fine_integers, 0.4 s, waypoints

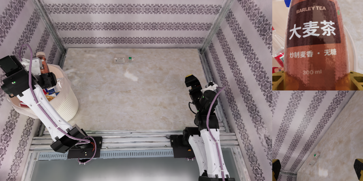R 258 -297 263, 98 6 -18, -12 -50 -85, 93. L 217 426 351, 60 16 -79, 26 -97 1, 54. Camera -181 25 950, 49 -3 -87, -3 -100 2
25780,-29681,26311,-17580,9510,-14173,9291,21652,42571,35132,-28707,-3831,-9940,5417

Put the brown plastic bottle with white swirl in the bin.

25765,-29655,26308,-17580,9509,-14172,9289,20426,42699,35263,-28516,-3488,-10626,3091
